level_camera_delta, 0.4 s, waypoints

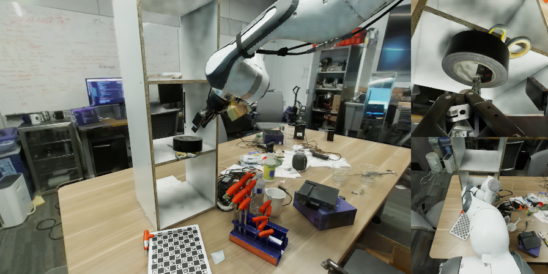R -26 190 748, -49 79 36, -53 5 -85, 55. Camera 628, 0 29 96, 100 0 0

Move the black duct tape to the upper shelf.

R487506503495500504499
